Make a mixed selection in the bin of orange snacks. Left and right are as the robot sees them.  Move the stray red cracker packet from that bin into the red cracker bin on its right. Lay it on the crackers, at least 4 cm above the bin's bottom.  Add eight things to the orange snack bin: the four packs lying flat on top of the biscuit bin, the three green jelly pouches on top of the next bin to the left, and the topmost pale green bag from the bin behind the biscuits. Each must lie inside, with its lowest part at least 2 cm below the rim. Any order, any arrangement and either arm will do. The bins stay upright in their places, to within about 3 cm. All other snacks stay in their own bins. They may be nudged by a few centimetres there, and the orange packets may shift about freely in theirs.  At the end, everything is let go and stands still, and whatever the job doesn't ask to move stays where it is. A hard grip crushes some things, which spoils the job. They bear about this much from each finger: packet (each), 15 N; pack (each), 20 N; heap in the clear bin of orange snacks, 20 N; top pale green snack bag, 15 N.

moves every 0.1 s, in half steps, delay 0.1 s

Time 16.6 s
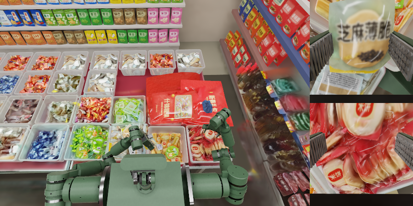C556 R603798376503600505591500459082e619771334 L496801359525596511549497413060e428771326

L564604481506512499500
L536616489
L518614496
L511588498e495532458
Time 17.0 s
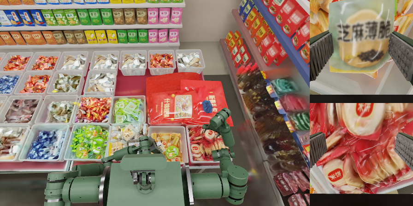C556 R603798376503600505591500459082e619771334 L509821355527595513542500409060e426776321

L508564497
L506546499
L503538501e508514467
L502520499500500500514e516512464
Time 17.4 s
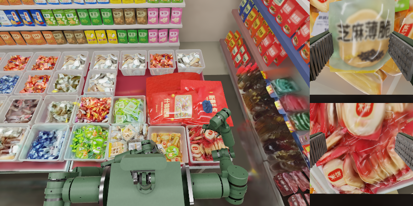C556 R603798376503600505591500459082e619771334 L510835355527596513542501409060e425781316

L501506494497498499514
L500500500500500500512
L500500500500500500505
hold
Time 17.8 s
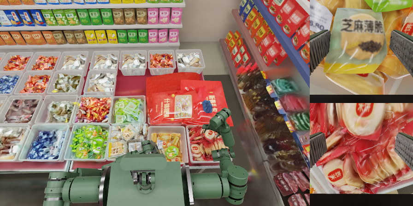C556 R603798376503600505591500459082e619771334 L511836355527596512542500409072e427782312

hold
L494482499
L491464496
L491438496
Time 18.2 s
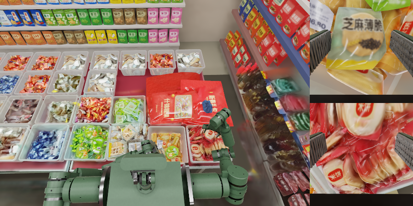C556 R603798376503600505591500459082e619771334 L510834355527596512542500409072e427781312

L487420499e528484499
L481394500e533474508
L476376499
L443392507500494500495
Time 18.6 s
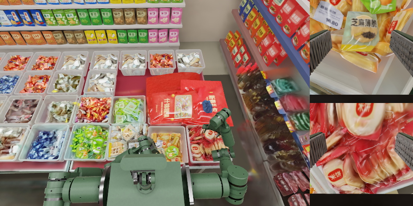C556 R603798376503600505591500459082e619771334 L505814354526596512542500409072e431778314

L410416511498490501495
L386458514498488504500e461506532
L371488517498488504500e438520529
L363500519497484507500
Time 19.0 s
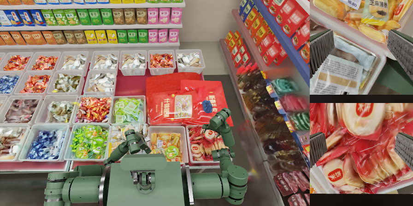C556 R603798376503600505591500459082e619771334 L484800356523596512549499413067e429776319

L367502517497478507500
L367500517496472509500
L365502518495466510500e449508520
L366500520497458514500e448504523
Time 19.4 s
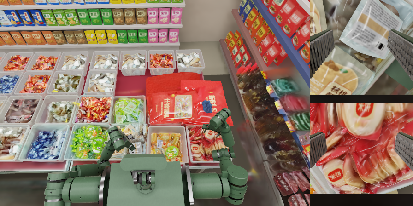C556 R603798376503600505591500459082e619771334 L455801360515598513564500423067e419780322

L365500521496452517500
L366500520499448517500
L366500520502446518500
L365500521503446517500
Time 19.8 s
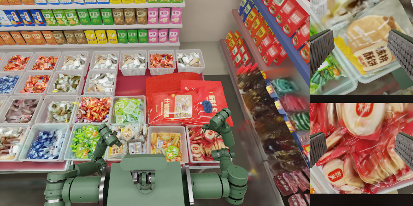C556 R603798376503600505591500459082e619771334 L425801364497599513587509452067e408781325

L365500521506448517500
L371522519508452516500
L377542518510454515500
L409570509506470510500
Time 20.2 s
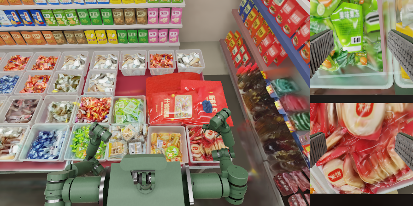C556 R603798376503600505591500459082e619771334 L397804368480597514597521489067e395783325

L441590504501488506500
L467574497
L483550496
L494524499
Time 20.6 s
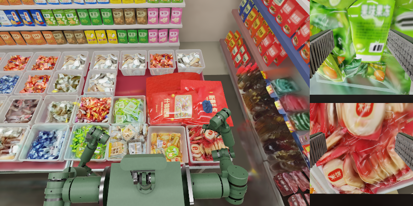C556 R603798376503600505591500459082e619771334 L386819370475596514597525498067e384790314

L496506498
L500502500
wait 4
L505512497491500501500
L513524494481500500500
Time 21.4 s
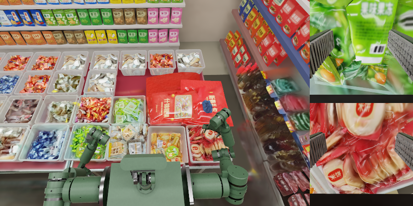C556 R603798376503600505591500459082e619771334 L386822369475596512597526498067e383790313

L510534496483502499500
L503542498488502500500
L498536497494502501500
L493528497
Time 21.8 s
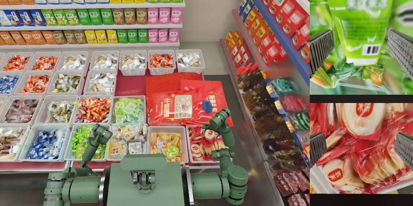C556 R603798376503600505591500459082e619771334 L387829368475597503597525495067e384790314

L490518499
L487508499
L488506500
L488506500
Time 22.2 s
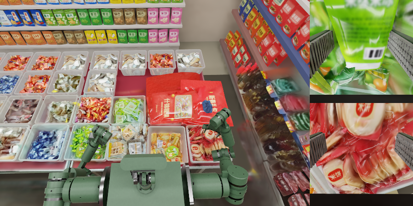C556 R603798376503600505591500459082e619771334 L385832368475597502597525494067e382791311

L493510500
L499514498
L500510500500500500495
L500502500500500500495
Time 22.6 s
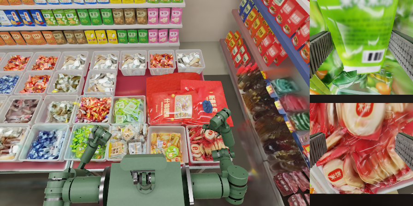C556 R603798376503600505591500459082e619771334 L384834368475597502597525494067e381791310

L500500500498500501495
L500500500498500501495
L500500500500500500495
L500500500500500500495
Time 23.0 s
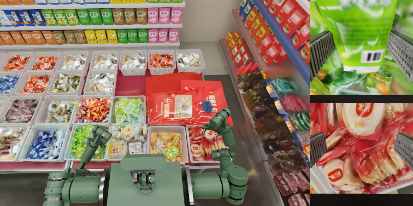C556 R603798376503600505591500459082e619771334 L384834368474597502596526494062e382791311

L499500498500500500495
L499500498500500500495
L500500500500500500495
L500500500500500500495
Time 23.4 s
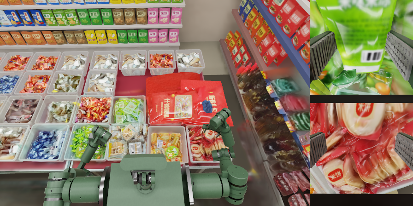C556 R603798376503600505591500459082e619771334 L384834368475597502597526494058e382791310

L499502498500500500495
L499502498500500500495
L500500500500500500507
hold
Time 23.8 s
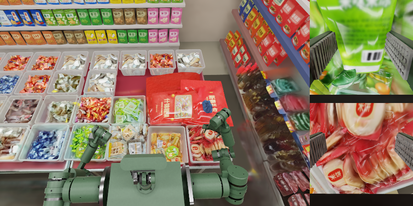C556 R603798376503600505591500459082e619771334 L384834368475597502597525494056e382791310

L500488500500500500505
L502476499
L506450501498504497500
L508430502499508494500
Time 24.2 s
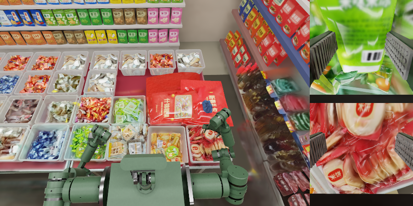C556 R603798376503600505591500459082e619771334 L385830368475597501597525493056e383790313

L512402504500510493500
L515380505499512491500
L540378511501518487500
L563386510501524483500
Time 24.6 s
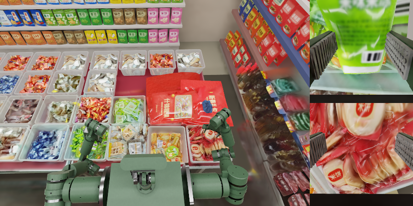C556 R603798376503600505591500459082e619771334 L388809368481598502597519485056e388783325

L599428511500526481500
L626466513502528480500
L633488509502530480500
L633500509503528482500e546494498
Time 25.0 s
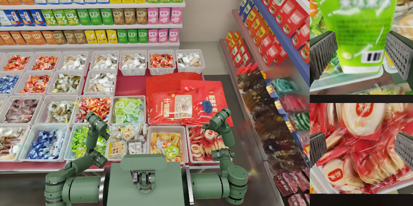C556 R603798376503600505591500459082e619771334 L410796370496600505594505465056e401774334

L635504508503528482500e537496496
L634504506506530482500
L634504506506528482500
L632504507506528482500
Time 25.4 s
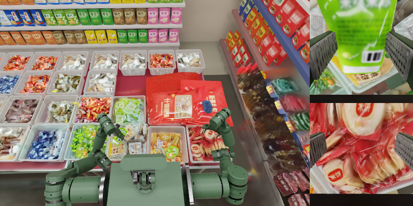C556 R603798376503600505591500459082e619771334 L440796372511599507584494446056e410773333

L632502507508528483500
L634502506508528483500
L634504506508528483500e512490504
L632504507510526482500e507490507
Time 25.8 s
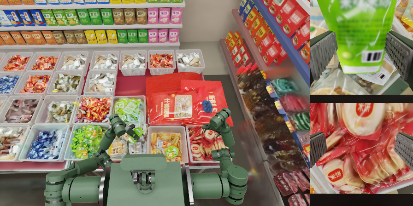C556 R603798376503600505591500459082e619771334 L469797374526596509569488429056e417772332

L628504509511526484500
L632504507512526485500
L632502507514526484500
L629502507515526483500
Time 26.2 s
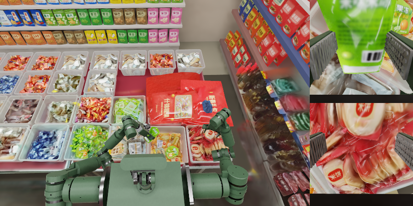C556 R603798376503600505591500459082e619771334 L498798376541591511552487416056e420769332

L629512507515524483500e518484506
L629522507515522486500e519482504
L600562506511516491500
L575596503507512493500
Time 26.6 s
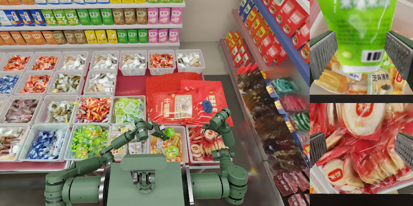C556 R603798376503600505591500459082e619771334 L526802378553584513536492407056e425767332

L544614499503506498500
L524614497
L513590499
L509566499
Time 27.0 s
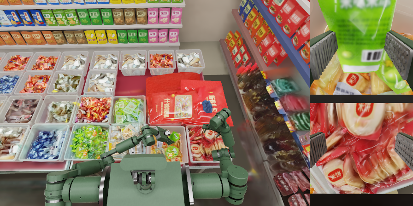C556 R603798376503600505591500459082e619771334 L535824378555582513532493406056e426771327

L506548499e514512477
L505538497e514510477
L505520497500500500514
L500504500500500500514
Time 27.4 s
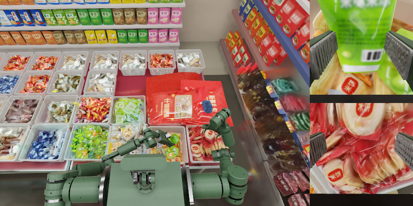C556 R603798376503600505591500459082e619771334 L537834378555583513532494406057e428773324

L500498500500500500512
L500500500500500500505
hold
hold
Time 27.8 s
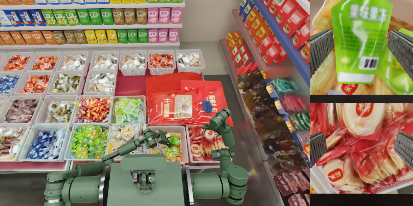C556 R603798376503600505591500459082e619771334 L537834378555583513532494406068e428773324

hold
L492484498
L482466494
L478440495
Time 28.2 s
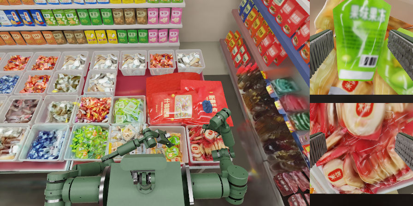C556 R603798376503600505591500459082e619771334 L535832378555583513532493406068e427773324

L475420497
L469392500
L464374503
L427400508501502502517
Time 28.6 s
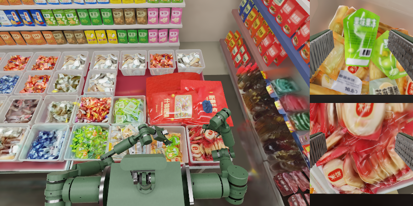C556 R603798376503600505591500459082e619771334 L529812377555583513532493406068e424772327

L393430510502502503517
L375466514503502505514
L366492515503502505505
L361502516503502505500
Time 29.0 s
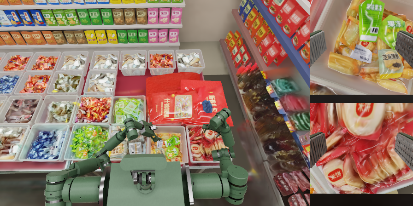C556 R603798376503600505591500459082e619771334 L505800379552584513531495405083e415773331

L360502514501502506500
L360502514503504508500
L361502516504506510500
L361502516504506514500
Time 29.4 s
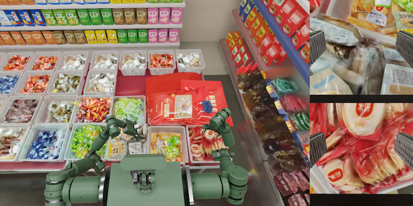C556 R603798376503600505591500459082e619771334 L475800382548587513528499404083e397777332

L361500516503508517500
L361500519504510518500
L361500519505510520500
L361500519504510521500
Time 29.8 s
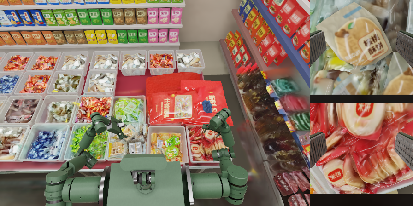C556 R603798376503600505591500459082e619771334 L445801385537592512521505402083e381775334

L361500519504510521500
L360500517504510521500e432480497
L360500517503510520500
L362504517503512520500
